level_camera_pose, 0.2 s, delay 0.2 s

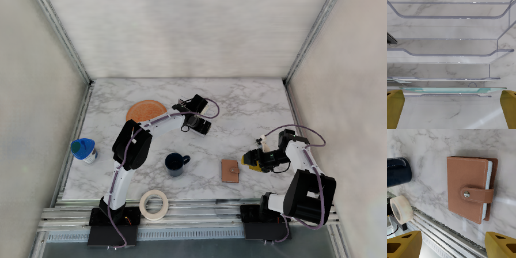R 245 864 347, -68 73 7, 73 69 -5, 54. L 40 900 569, 24 88 40, 86 -1 -51, 84. Camera 970, 2 86 51, 100 -2 0
R561716337432573507573569495054 L510725392524588540586499449084

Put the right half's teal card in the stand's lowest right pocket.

R561716337432573507573569495055 L510728392526587542586499449081
